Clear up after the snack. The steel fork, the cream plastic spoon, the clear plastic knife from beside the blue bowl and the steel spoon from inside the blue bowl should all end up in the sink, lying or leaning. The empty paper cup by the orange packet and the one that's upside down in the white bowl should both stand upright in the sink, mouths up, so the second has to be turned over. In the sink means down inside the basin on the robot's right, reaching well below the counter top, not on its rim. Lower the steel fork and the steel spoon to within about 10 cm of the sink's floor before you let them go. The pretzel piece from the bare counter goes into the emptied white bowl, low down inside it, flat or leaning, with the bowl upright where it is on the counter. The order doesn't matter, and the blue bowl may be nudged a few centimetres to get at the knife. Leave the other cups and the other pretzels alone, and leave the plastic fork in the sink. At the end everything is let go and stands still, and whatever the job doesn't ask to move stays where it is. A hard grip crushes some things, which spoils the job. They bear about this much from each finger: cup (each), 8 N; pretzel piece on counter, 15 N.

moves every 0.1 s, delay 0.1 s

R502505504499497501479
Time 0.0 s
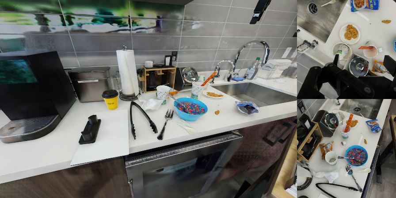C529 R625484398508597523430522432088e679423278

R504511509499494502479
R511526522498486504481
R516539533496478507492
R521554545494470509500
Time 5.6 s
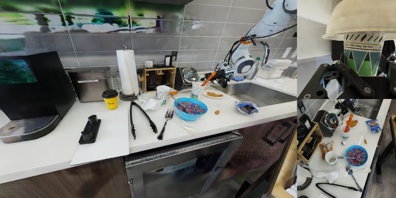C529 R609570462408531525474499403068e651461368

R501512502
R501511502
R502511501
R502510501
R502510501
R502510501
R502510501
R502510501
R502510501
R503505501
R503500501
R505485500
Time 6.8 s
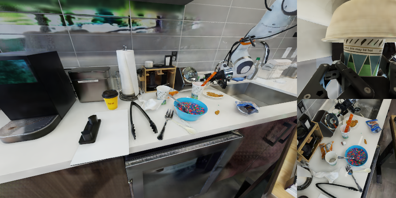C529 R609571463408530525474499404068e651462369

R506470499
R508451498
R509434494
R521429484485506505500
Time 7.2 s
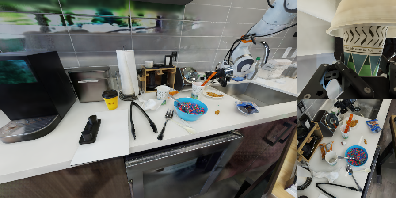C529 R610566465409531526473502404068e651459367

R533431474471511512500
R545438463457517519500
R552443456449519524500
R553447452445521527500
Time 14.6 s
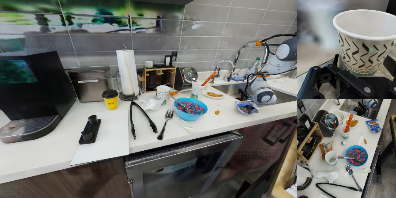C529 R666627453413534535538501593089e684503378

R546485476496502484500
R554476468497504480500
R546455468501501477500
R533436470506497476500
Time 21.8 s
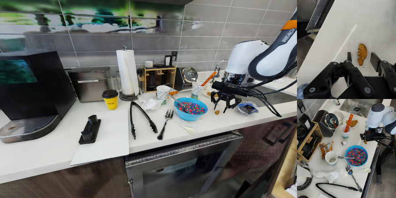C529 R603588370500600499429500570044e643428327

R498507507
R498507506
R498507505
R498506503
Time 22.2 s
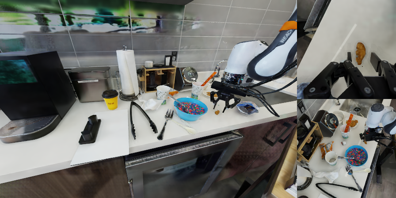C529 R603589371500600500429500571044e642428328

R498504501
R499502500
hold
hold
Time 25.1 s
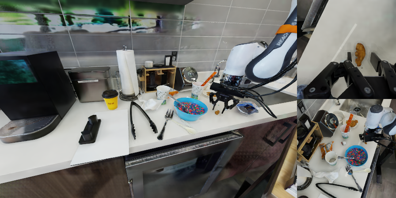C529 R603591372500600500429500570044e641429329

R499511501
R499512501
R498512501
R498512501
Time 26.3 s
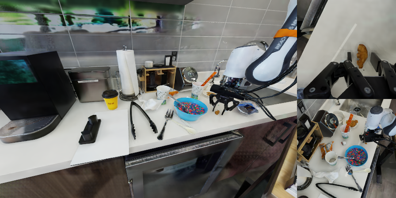C529 R603593371500600500429500570044e640430331

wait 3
R500499500
R500497500
R500497500
R500497500
R501498499500500500473
R501499499500500500473
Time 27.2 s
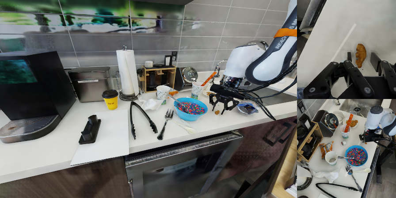C529 R603592372500600501429499570043e640430331

R501499498499500500476
R501499498499500500486
hold
hold
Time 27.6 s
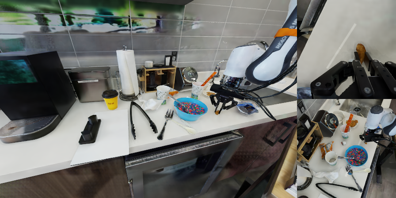C529 R603592372500600501429499570017e640430331

hold
hold
hold
hold
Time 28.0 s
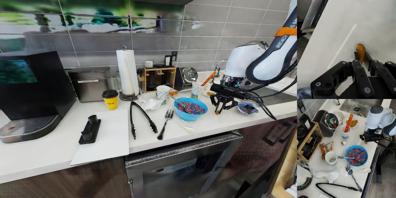C529 R603592371500600500430500571017e640430330

hold
hold
R500496501
R500491500
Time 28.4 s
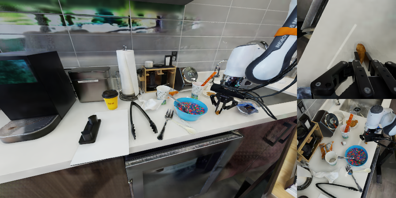C529 R603592371500600500429500570017e641430330

R500479501
R500469500
R500459500
R501454500
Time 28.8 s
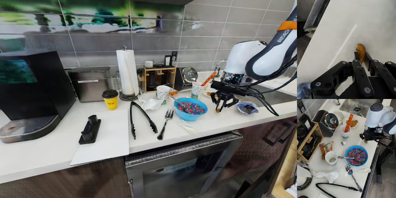C529 R603587372500600499429501570017e644427326

R501459499
R502466499
R502479498
R502489499
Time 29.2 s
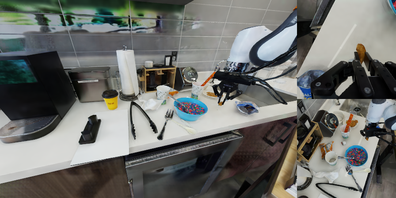C529 R603576372500600499429500570017e650423317

R501497499
hold
hold
hold
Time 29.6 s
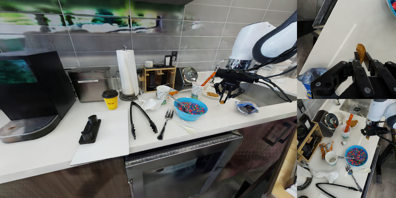C529 R603574371500600500429500570017e652422314

R499501502
R499501502
R499501502
R499500501
R499501501
R499501501
R499501501
R499501501
R499500501
R499500501
R499501501
R499501501
R499501501
R499501501
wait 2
R505499506500495500500
R511497512500490499500
R526492528500477500500
R540487541500467499500
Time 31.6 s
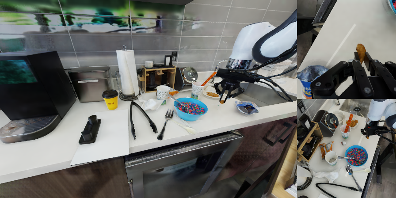C529 R604574373499600500425499566017e653422314

R552483552500458499500
R558479556499454499500
R554478557499451499500
R548478556499449499500
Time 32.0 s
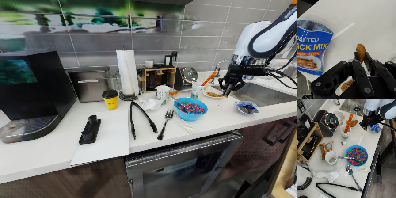C529 R621570391499600501403499525017e656422317

R536482557499448499500
R526487559498448498500
R513494563498449498500
R503500567497449498500
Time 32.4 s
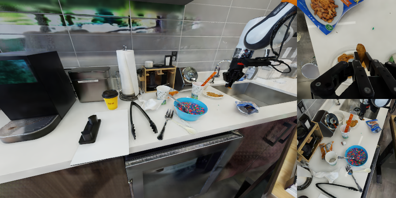C529 R630564406498600503402499480017e658423321

R493505571497449498500
R487508574497448498500
R483509576497448498500
R480509576497448498500
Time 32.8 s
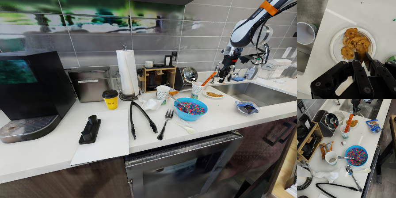C529 R629564425499600502425501434017e654428333

R479511575497452499500
R478514574497455499500
R476525566498466499500
R473535559498476498500
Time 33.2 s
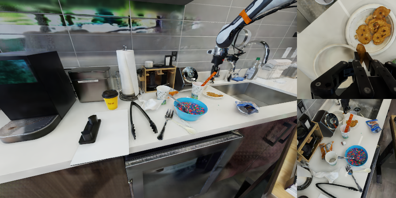C529 R623566445498600501464500407017e650438348

R475546546498486498500
R478552536498492497500
R487549525499496497500
R494544517499497497500
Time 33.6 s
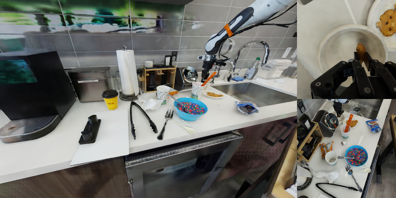C529 R615579457498600500478499403017e646451360

R498530512500498498500
R499519510501498498500
R499508509502498498500
R500501508502498498500
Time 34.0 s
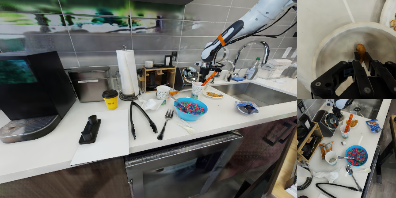C529 R614590459498600498478498402017e644459366

R500497506502498498510
R500495505502498498510
R500496504501498498508
R501496504
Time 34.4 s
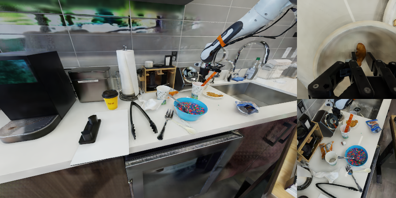C529 R614591460498600498478498402028e644460366

R501496504
R501497503
R501497502
hold
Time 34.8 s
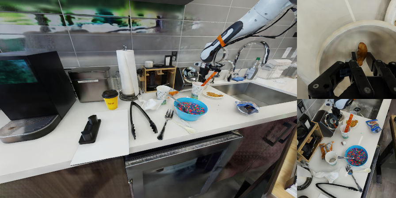C529 R614590461499600499480499402028e644460366

hold
hold
hold
hold
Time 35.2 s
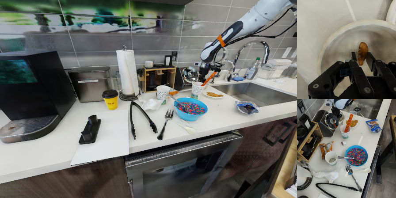C529 R614590461500600500481500402028e644460366

hold
hold
hold
hold
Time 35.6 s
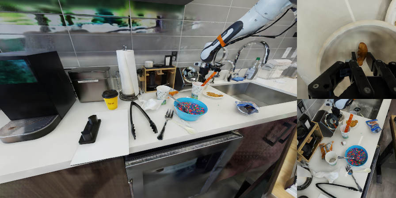C529 R614590461500600499480499402028e644460366

R500492500
R500483500
R501462498
R503441494
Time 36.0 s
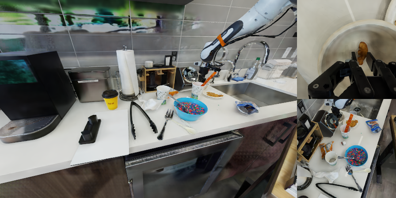C529 R614588461500600499480499402028e645459365

R516429476
R529425458500501500500
R540437433500504500531
R545451414500507500531
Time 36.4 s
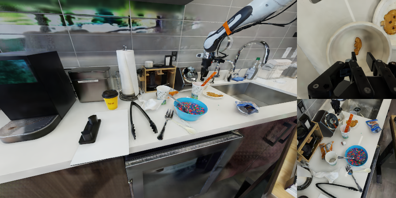C529 R617571459500600500479500402029e647449358

R545465399500511500528
R542474393501514501519
R535479392502516501510
R529481393503517501500
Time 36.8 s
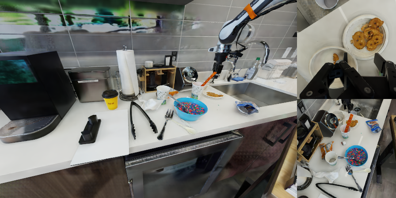C529 R629560433501600496467497406059e654431338

R513483398504518502500
R500484403504518502500
R478486410504518502500
R462487417504518502500
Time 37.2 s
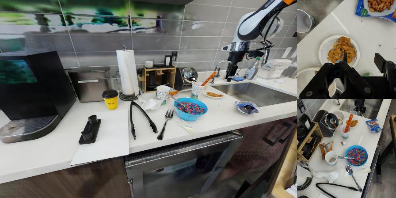C529 R632557410502600496453497412059e658423321

R445490424505518502500
R434492429504518502500
R427495439504517503500
R423497448503515503500
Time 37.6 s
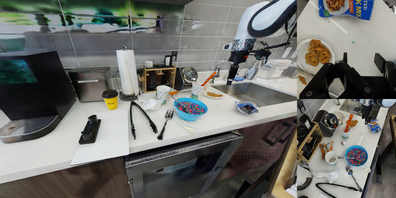C529 R615555388503600497439499421059e659420306

R418500463503512503500
R414503475502509503500
R408505487501506503500
R403509496500503503500
